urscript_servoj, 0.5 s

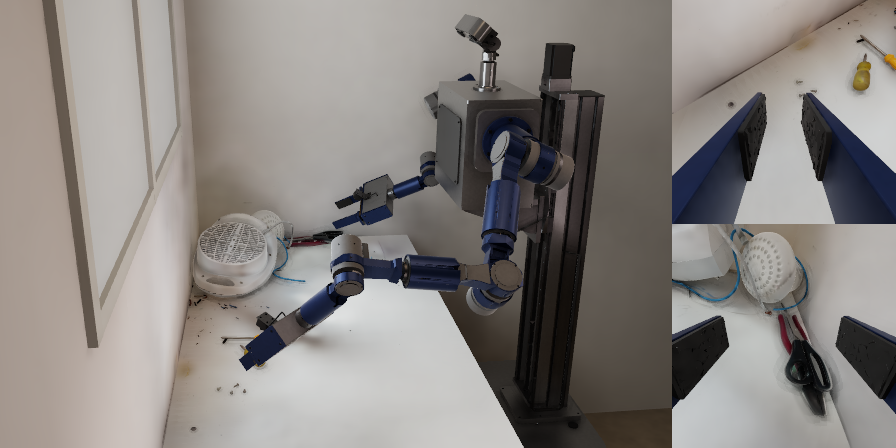R joints 62 -107 -100 -124 -48 38 10, 335 -305 126, 84 -32 -44, -18 -92 34, 86. L joints -114 -44 101 -78 -79 64 46, 590 526 131, 55 -46 -70, -63 -78 0, 26. Camera 557 1775 858, -10 -93 -34, -99 10 0
servoj([1.0907, -1.8613, -1.7398, -2.1621, -0.8376, 0.6717, 0.1720]) # right
rq_move(0) # right
servoj([-1.9858, -0.7622, 1.7555, -1.3566, -1.3786, 1.1112, 0.8106]) # left
rq_move(177) # left

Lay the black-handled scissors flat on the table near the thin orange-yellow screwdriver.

servoj([1.2983, -1.7317, -1.5251, -2.1950, -0.3483, 1.0952, -0.1209]) # right
servoj([-1.9838, -0.7636, 1.7579, -1.3593, -1.3775, 1.1117, 0.8089]) # left
rq_move(178) # left
